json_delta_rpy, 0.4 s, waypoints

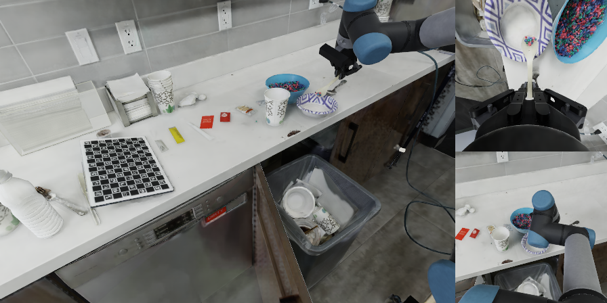R 677 -276 123, 27 -38 -88, 96 8 26, 11. Camera 158 505 507, 66 -37 -65, -53 -85 -6

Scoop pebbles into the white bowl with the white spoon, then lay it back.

{"arm": {"position": {"x": 1.5, "y": 20.5, "z": -0.9}, "rotation": {"roll": -17.8, "pitch": -10.2, "yaw": 13.6}, "grip": 0.00}}
